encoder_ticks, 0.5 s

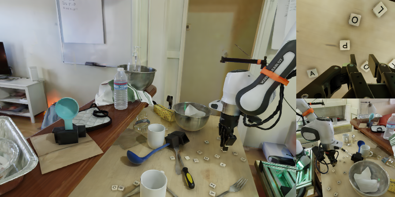R joints -14 -13 -26 -169 -14 157 -43, 262 -190 47, -1 1 -100, -27 96 1, 27. Camera 402 592 527, 26 -90 -35, -96 -29 4
1886,1897,1757,125,1885,3829,1564,27

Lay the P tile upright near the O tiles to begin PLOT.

1894,1962,1721,149,1927,3876,1479,27
